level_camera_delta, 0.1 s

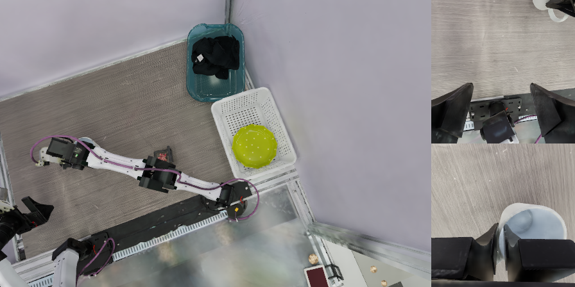R -525 999 148, -58 81 2, -9 -9 99, 7. L -602 886 -46, -5 80 60, 93 -18 32, 87. Camera 1107, 0 98 20, 100 0 0

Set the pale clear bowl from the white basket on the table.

R498518488497492497493 L500500500
